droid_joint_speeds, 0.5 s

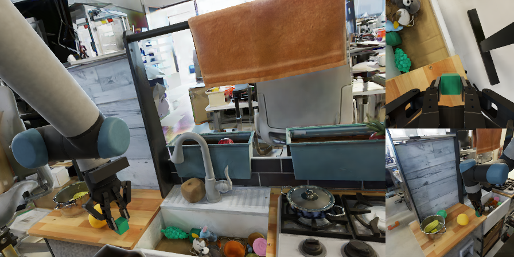R joints -174 -43 104 -144 -100 114, 560 152 53, -9 -19 -98, -95 30 3, 27. Camera 179 -294 428, 86 41 -30, 37 -91 -19

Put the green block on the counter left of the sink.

[0.00, 0.02, 0.00, -0.02, 0.00, 0.00, 0.99]
